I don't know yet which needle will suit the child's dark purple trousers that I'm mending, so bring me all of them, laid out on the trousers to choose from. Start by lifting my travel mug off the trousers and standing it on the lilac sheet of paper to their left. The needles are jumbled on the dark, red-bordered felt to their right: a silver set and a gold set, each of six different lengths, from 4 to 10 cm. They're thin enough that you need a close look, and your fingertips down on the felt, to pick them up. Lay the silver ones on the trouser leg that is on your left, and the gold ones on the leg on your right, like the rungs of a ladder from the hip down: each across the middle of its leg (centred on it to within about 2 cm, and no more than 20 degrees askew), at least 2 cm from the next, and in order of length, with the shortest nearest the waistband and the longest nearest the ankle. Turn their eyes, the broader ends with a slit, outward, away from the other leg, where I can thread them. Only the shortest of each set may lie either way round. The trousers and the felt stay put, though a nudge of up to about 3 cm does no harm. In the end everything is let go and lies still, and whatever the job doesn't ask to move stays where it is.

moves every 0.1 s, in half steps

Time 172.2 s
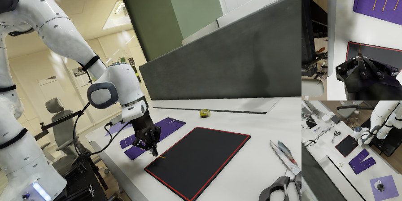C511 R471579381500600500575501566001e410419382

R426500636500514500500
R400500650501518497500
R381496655501520497500
R370496640502522496500
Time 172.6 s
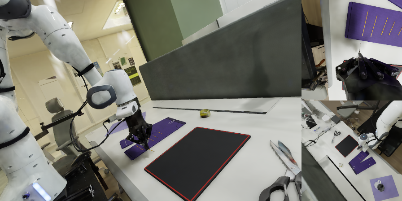C511 R460581404499600498579502561001e406419391

R366496626503522498500
R381504593503520498500
R399510569503518498500
R430518535503514498500
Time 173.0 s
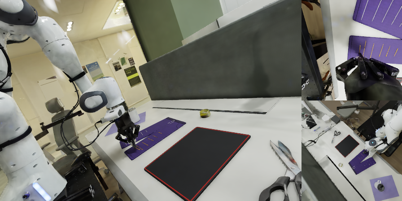C511 R443583420500600499583501555001e400419398

R456524515502510499500
R476526498500508500500
R489524493500506500500
R495520491
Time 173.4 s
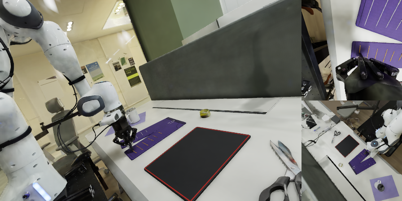C511 R439586422500600499584501554001e400420400

R498514497
R500510500
R501506502
R499504503
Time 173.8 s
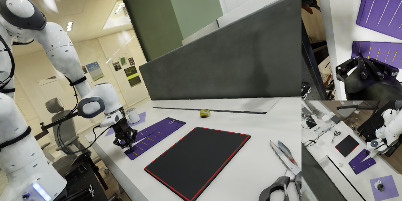C511 R439588421500600499585501553001e402422401

hold
hold
hold
R498500501
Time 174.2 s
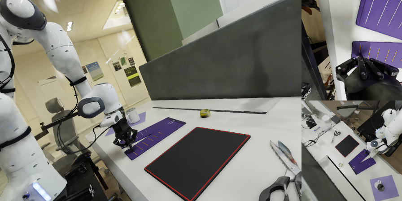C511 R439588421500600499585500552001e403422401

R500498500
R500498500500500500514
R500496500500500500512
R499490498500500500510
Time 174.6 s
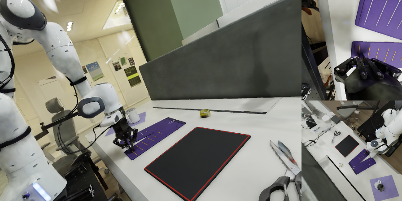C511 R439588422500600500586500552013e403422401

R496486498
R498468501500496500500
R499450503500494500500
R509424518500478500538
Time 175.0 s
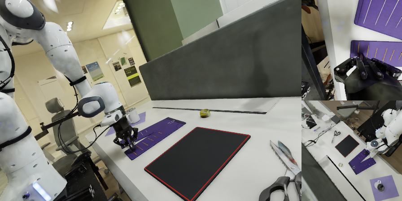C511 R441586422502600499584499554013e400421401

R514404534501462502538
R524396558502440503536
R532394576501422506527
R541398587500406504517
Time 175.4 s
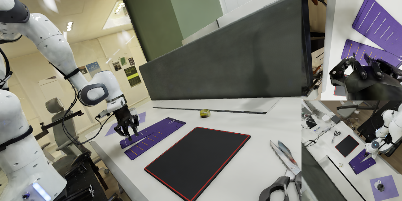C511 R446576429502600500568499573042e394416396

R551400591499396505508
R552404593498390504500
R553408594497388502500
R551412595497390502500
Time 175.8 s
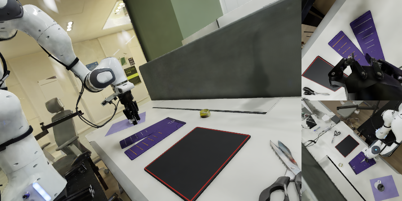C511 R455561446502600502515498599050e392414393

R547414593495392503500
R540428577495408503500
R536440563494422501500
R525464537494446501500
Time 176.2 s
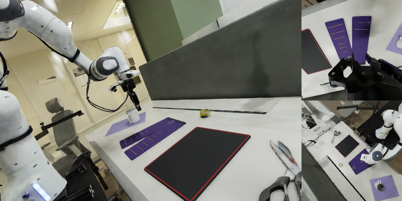C511 R461550459502600503470497595050e392414394

R516482518492464502500
R508494502492480502500
R504496495494488501500
R502496492495492503500
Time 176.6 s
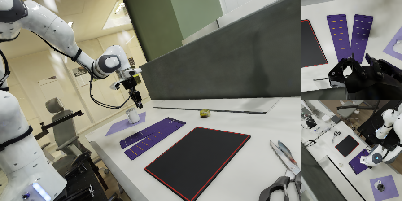C511 R463550462501600502461498592050e393415395

R501494490495494503500
R501492490495496503500
R499492491
R499492494
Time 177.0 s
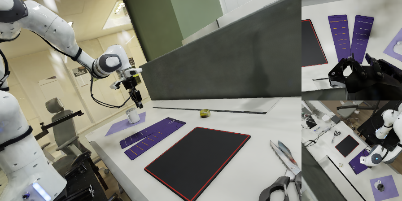C511 R463549461500600501459499591050e393415395

R500494496
R498496497
R498498497
hold
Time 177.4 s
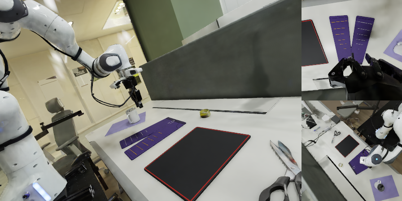C511 R463549461500600500459500591050e393415395

hold
hold
hold
hold
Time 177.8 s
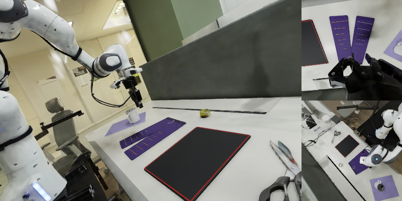C511 R463549461500600500459500591050e393415395

hold
hold
hold
hold
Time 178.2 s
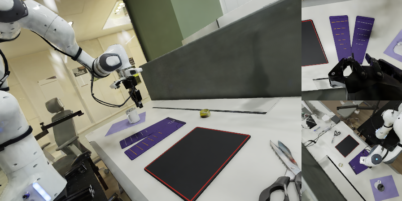C511 R463549461500600500459500591050e393415395

hold
hold
hold
hold
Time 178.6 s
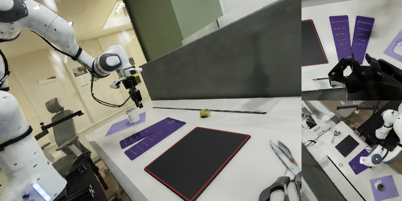C511 R463549461500600500459500591050e393415395

done
